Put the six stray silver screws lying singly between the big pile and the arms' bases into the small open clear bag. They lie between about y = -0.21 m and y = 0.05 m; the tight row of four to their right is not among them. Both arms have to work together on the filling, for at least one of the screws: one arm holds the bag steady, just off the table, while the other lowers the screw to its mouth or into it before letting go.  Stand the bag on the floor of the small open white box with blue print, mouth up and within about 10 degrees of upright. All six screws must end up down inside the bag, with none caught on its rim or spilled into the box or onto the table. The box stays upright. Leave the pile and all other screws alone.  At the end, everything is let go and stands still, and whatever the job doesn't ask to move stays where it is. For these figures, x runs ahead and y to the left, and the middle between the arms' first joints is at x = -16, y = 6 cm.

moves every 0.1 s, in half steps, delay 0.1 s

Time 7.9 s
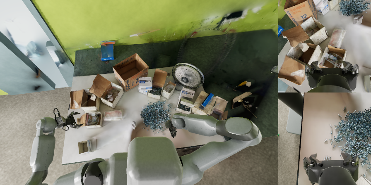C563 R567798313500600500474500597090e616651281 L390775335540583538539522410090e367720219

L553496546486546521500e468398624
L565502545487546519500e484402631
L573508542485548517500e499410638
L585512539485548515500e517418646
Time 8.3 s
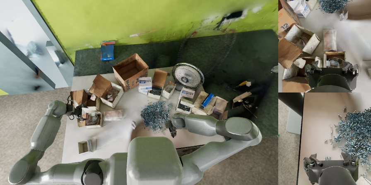C563 R567798313500600500474500597090e616651281 L402774344537591516503516401090e362700244

L590518533485548515500e533426647
L600524528485548513500e549440646
L607532518483548513500e563450645
L612536509483548511500e576462638
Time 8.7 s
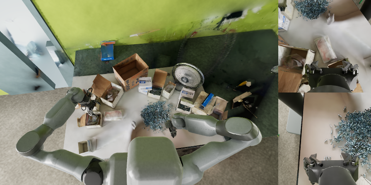C563 R567798313500600500474500597090e616651281 L423777351530595494467505406090e369685274

L616540499483546509500e586472629
L617542491483544507500e593482619
L616544483483542507500e600492608
L612544475484540505500e603500596
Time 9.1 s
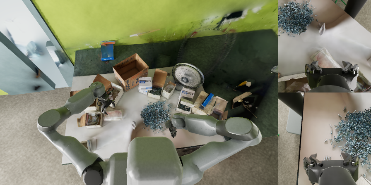C563 R567798313500600500474500597090e616651281 L447784350519595475438492422090e387680300

L609544466486540503500e604506582
L601542462486536503500e601510570
L598538457486534501500e600514560
L588536457488530501500e593516549
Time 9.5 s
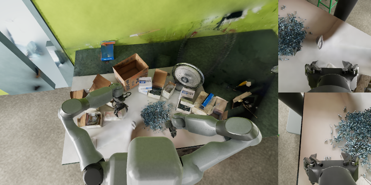C563 R567798313500600500474500597090e616651281 L470792343509592461419484444090e407680316

L577532458490526501500e583516538
L567528459490524501500e574516530
L557522464492520499500e562514523
L544518469494514500500e549512516
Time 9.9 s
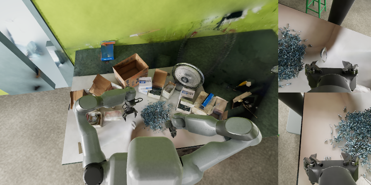C563 R567798313500600500474500597090e616651281 L485798334500589454410480462090e424683324

L530514478496510500500e535508511
L517508485496506500500e522506506
L506504494e508504503
hold
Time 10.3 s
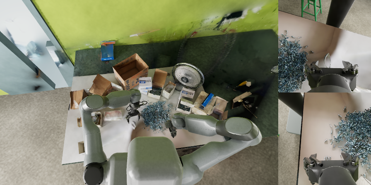C563 R567798313500600500474500597090e616651281 L491800330497587452407479468090e430685326

hold
hold
hold
L500504496500500500460
L498506494500500500460
